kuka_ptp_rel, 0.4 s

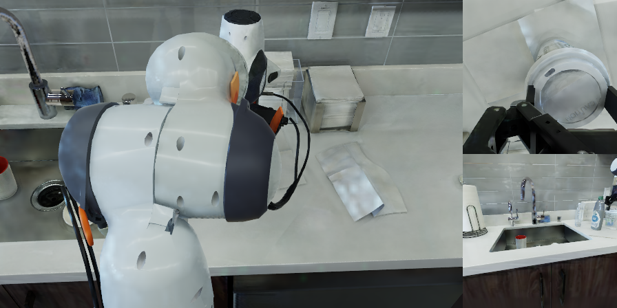R joints -15 5 -14 -119 2 131 -5, 516 -284 130, 9 -5 -100, 44 90 -1, 73. Camera -201 -6 862, 66 -23 -72, -33 -94 0

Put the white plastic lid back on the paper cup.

PTP_REL {A1 -0.10, A2 1.04, A3 -0.01, A4 1.37, A5 0.26, A6 -1.70, A7 -0.26}
GRIP(59.7)
